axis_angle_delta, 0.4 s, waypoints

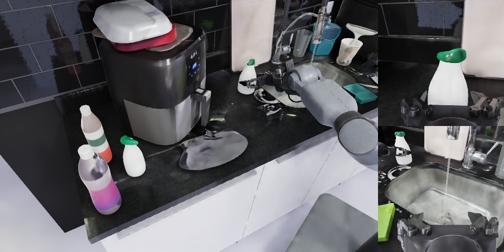R 405 -342 279, 77 19 -60, 24 -97 0, 89. L 763 -53 231, 89 -16 -42, -17 -98 0, 88. Camera 293 816 842, 51 -53 -68, -73 -68 -2

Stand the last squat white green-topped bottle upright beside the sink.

left position: -7.7 2.5 0.8; rotation: 0.02 0.31 0.95 0.8; gripper: 8.9
